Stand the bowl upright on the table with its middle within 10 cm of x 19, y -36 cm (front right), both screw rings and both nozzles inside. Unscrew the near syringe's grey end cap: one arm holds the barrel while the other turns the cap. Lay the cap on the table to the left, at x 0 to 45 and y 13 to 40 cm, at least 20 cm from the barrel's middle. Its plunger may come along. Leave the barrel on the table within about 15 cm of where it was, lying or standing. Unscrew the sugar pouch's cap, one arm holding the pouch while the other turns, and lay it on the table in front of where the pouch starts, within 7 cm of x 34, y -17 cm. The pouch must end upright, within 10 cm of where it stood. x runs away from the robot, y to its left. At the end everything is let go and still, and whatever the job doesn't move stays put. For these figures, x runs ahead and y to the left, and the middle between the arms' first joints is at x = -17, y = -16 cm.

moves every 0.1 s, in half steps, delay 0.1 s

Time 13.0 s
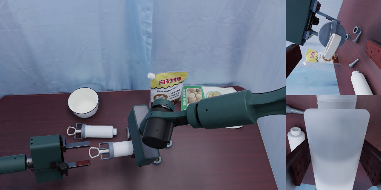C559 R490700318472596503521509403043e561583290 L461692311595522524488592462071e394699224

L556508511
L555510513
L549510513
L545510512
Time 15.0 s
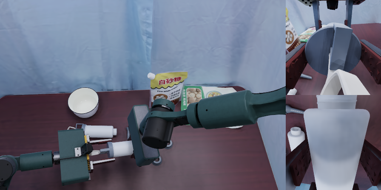C559 R490700318472596503521509403043e561583290 L476694314595521523524497403051e411701227

L498500500423482480490
L498498500423484482490
L498498500423484482490
L498500500423482482490
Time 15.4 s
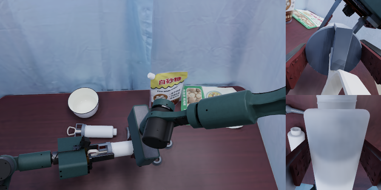C559 R490700318472596503521509403043e561583291 L475694313595522523531432434051e415701228

R510502503 L486496497441486485490
R522504505 L474494495458490490490
R540510510 L452490490478496495490
R555512513 L435484485
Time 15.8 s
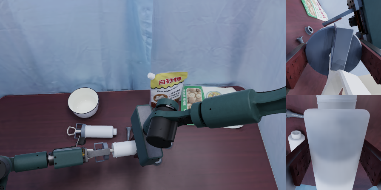C559 R495701319472596503521509403043e564582292 L470693312595521523528411464051e416701228

R553510513 L439486487
R545510512 L449490487
R524506507 L472494493
R504500500 L494498500
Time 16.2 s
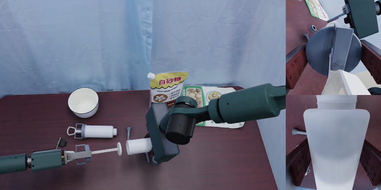C559 R505703321472596503521509403043e569581294 L458691310595522523530412464051e409701227

hold
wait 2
L476512499513492511490
L450524499529484520490
R478516493502494496490 L432536499539480526490
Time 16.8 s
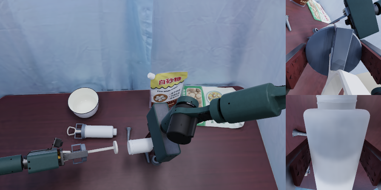C559 R505703321472596503521509403043e567582293 L454692310592525531537419455051e408701222

R457530486502490492490 L422540498544476532490
R441542477503486488490 L420542498544474534490
R433548475505484488490 L420544498544476532490
R431550472505484488490 L420542496545476530490
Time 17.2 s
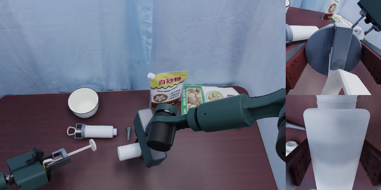C559 R495710319478598504529510405043e558589291 L438700311578531554561448441051e410700208

R431550472505484486490 L418540496545474530490
R445548477503488488490 L418542496543474530490
R457546482502490492490 L418546496543476530490
R475540489502494496490 L432552497529484522490
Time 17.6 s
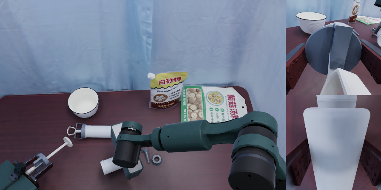C559 R481720313486599504540510409043e546605286 L420708311559524577581489442051e415697194

R488534491e498548504 L444558497515490511490
R496530498500498498490e506542508 L466548498508494504490
R496528498 L482538499
R498516496 L492528500
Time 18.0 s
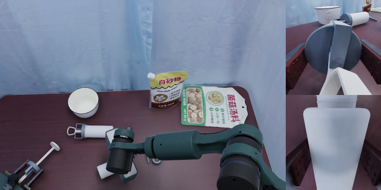C559 R478728312487599505542510410043e544615285 L410721309551520583585501447051e416696190

L498524500
R500500502500500500519 L500512500500500500532
R500502502500500500519 L498504500500500500532
R500502500500500500514 L498502500500500500524
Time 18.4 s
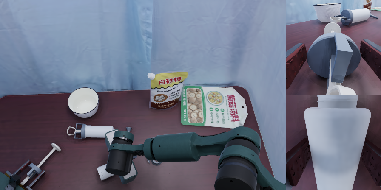C559 R478729312487599505543510410061e544616285 L409724309551520584585500448077e415696191

L500500500500500500505
hold
hold
hold
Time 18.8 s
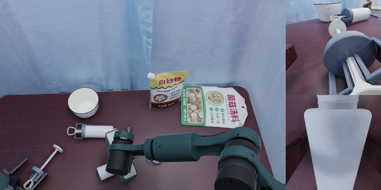C559 R478729312487599505543509410061e544616285 L409724309551520584585501448082e415696191

R502472500 L500472500
R504444498 L500446500
R507418512500502502482 L502424504
R513402523498504502482 L502412506498500502500
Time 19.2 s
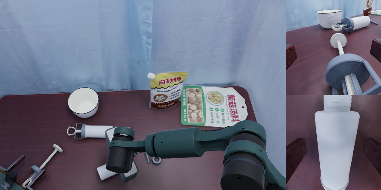C559 R479721312488599504543509410055e546609287 L409715310551519584586501448082e415697192

R521400553496512504494e550446533 L508420532486500505468
R530404580494516506500e558464541 L515432561476498509468
R535410592494518508500 L521456593467496514483
R537416592493520510500 L526482613457496516500
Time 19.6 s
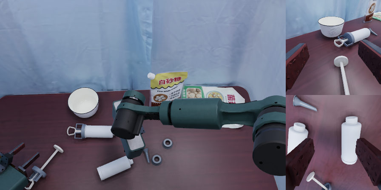C559 R486697328484599502532507406044e557598293 L413700322548538579587493450053e410698207

R547420591494518508500 L524486619455496518500
R560424589494518506500 L524486619457496518500
R574432584494516506500 L526484621457496518500
R584438578494514506500 L526484621455494516500
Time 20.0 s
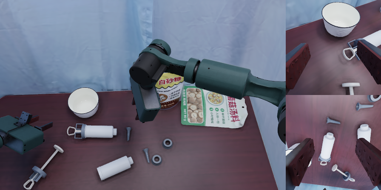C559 R496682345480598500521504402044e567596299 L418700344541566563589487456051e405696241

R595446569496512506500 L528500614461496514500
R603452563498510504500 L533514606467498512500
R607458558498508502500 L526526571482498507500
R605462551498506502500 L520530541
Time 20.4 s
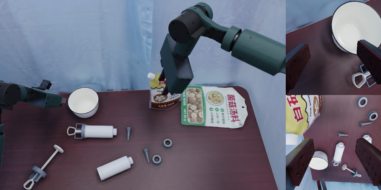C559 R517671359476597498513502401044e581593304 L424703367532584543592484463051e404681272

R580474536498504502500 L509522516
R557482527498504502500 L502504504
R527492513
R506500502
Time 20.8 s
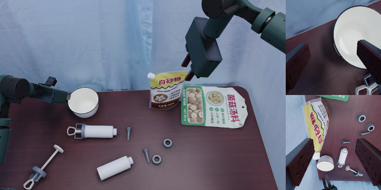C559 R533665367475597498510501401044e590592306 L425707370532585542592484464051e405678274

hold
hold
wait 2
L510520509498500500500
L519542517
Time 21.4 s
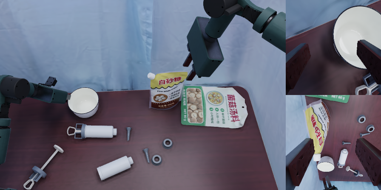C559 R533666367475597498510500401044e591592306 L426708371532585541592483464051e405678275

L521548521
L521550521
L517544519
L515538519
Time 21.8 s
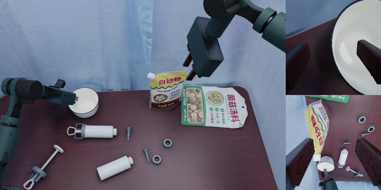C559 R533666367475597498510500401044e591592306 L431719375532585541592483464051e407678275

L507520510498500500460
L502504502500500500460
L500500502500500500465
L500502500500500500482
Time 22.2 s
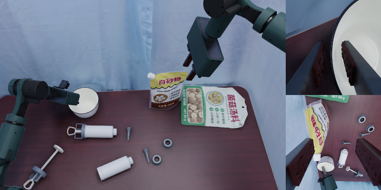C559 R533666367475597498510500401044e591592306 L432721377532586541592483464009e408677276

L500502500500500500492
L500502500500500500492
L500500500500500500492
L500500500
L506472498
L510444497
L527418487
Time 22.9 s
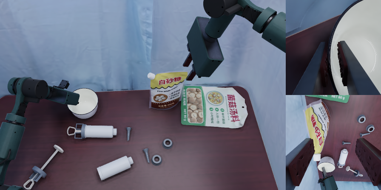C559 R533666367475597498510500401044e591592306 L432718376531586540592484464009e409677277

L541396482
L572422468500504500492
L595454453502508500492
L607484445500508500492
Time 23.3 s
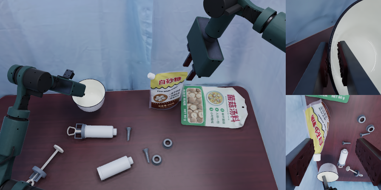C559 R533666367475597498510500401044e591592306 L444700371532586541591484462009e415675278

L611504444498508500492
L611508444500508498492
L611508444500508498492
L611508442500508500492
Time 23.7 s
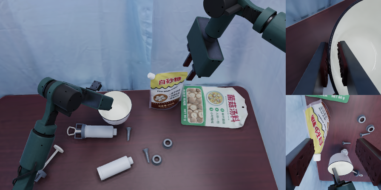C559 R533666367475597498510500401044e591592306 L468700359535586538588484456009e427679273

L611508442500508500492
L611508442500508500492
L611506444500508500492
L611508442498508498492
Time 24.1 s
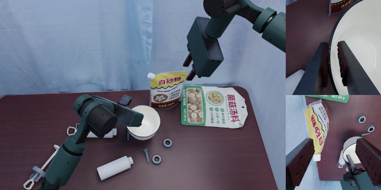C559 R533666367475597498510500401044e591592306 L496702345537586536585484450009e441681265

L611506442500508498492
L611506444500508500492
L611506444500508500492
L609508444500508500492
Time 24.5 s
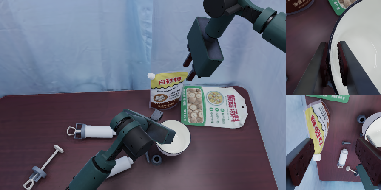C559 R533666367475597498510500401044e591592306 L520703333539586533582484445009e451679260

L609512444500508500492
L582538456500506498492
L556564471500504498492
L527568485e510510470
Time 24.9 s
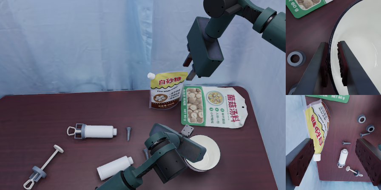C559 R533666367475597498510500401044e591592306 L539711323542585532579483441009e458678255

L506562494e505512472
L500544498
L500528498
L500514500498502500528
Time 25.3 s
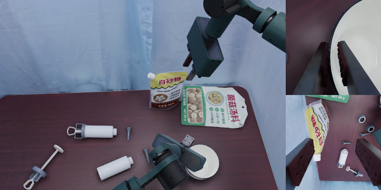C559 R533666367475597498510500401044e591592306 L540721322542585531579483441009e458680251

L500506500498500502528
L500502498500500500517e511498489
Le509500488
hold
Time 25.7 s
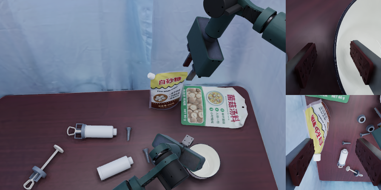C559 R533666367475597498510500401044e591592306 L539722322541586531579483441036e459680250

hold
hold
L494480498
L490458493
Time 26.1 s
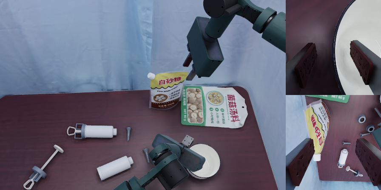C559 R533666367475597498510500401044e591592306 L539722322542586531579483441036e459680250

L479438489502506502522
L465424486502510504522
L435452487503530512508
L410480489505548518500e465514520
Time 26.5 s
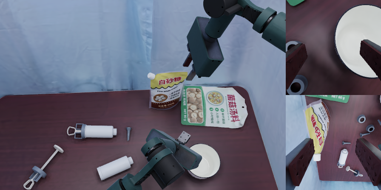C559 R533666367475597498510500401044e591592306 L531707319542587527571487431058e457681251

L408514493505546518500e455520516
L418536494505544516500
L440540495503532512500
L462532498504518506500
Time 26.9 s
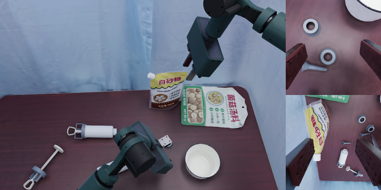C559 R533666367475597498510500401044e591592306 L514712318537591518548498413058e449684254

L482518499502508504500
L496506500
hold
hold
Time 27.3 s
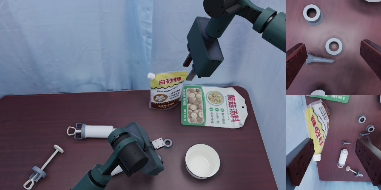C559 R533666367475597498510500401044e591592306 L510715318536592517544500410058e445686255

hold
L502526500500502498492
L504552500500502498492
L504552500
L504542500
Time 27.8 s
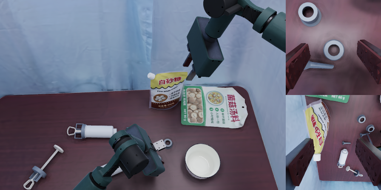C559 R533666367475597498510500401044e591592306 L512721318537591518543500410052e444687254

L506534500
L504530500
L502516500500500500460
L500506500500500500460
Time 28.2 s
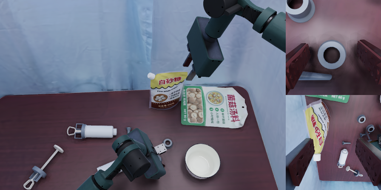C559 R533666367475597498510500401044e591592306 L513728318538591517542500409043e443689252

L500502500500500500465
L500500500502500500471
L500500500502500500471
L500500500500500500471
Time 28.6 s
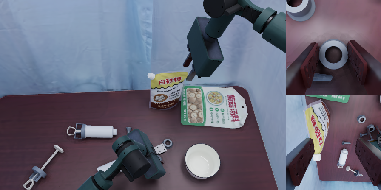C559 R533666367475597498510500401044e591592306 L513728318538591518543500410030e443689252

hold
L506474498
L512450499
L532424498
L546404494
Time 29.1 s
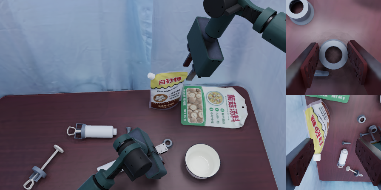C559 R533666367475597498510500401044e591592306 L515720317536592516543499410030e447685254

L575418492500502496490
L597440487498504496490
L609470486498504498490
L615492486500504496490e564446499
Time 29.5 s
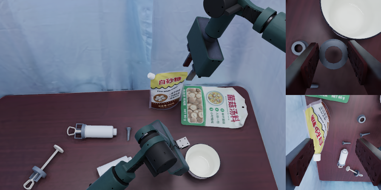C559 R533666367475597498510500401044e591592306 L532708315538591516541498409030e457677257

L589528491e542464496
L564556497
L536568502
L518568505
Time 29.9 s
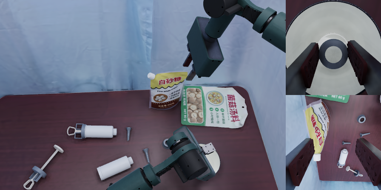C559 R533666367475597498510500401044e591592306 L550718313540591514539497408030e465670257

L512550505
L508534502
L504516502500502500514
L500504502500502500511
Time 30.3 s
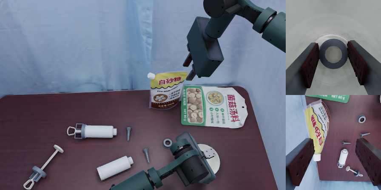C559 R533666367475597498510500401044e591592306 L551726314540591514539497408032e465670258

L500500500500500500506
hold
hold
hold
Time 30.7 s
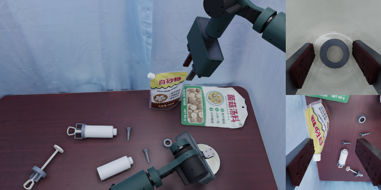C559 R533666367475597498510500401044e591592306 L551726314540591514539498408041e465670258

L496472498
L490446497
L472422503500498500517
L455406510500498500517
L430444536500496500505
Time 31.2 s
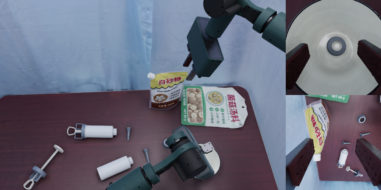C559 R533666367475597498510500401044e591592306 L547712315540590515540497408055e464670258

L407484561502492502500
L403520565502482504500
L411540561502476502500
L436538545500480502500
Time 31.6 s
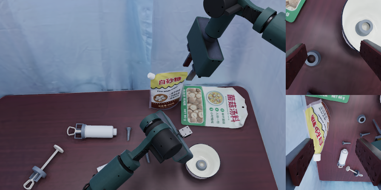C559 R533666367475597498510500401044e591592306 L526711328537591520550499413058e458674261

L456536530500484504500
L479518515502492502500
L496504502
hold
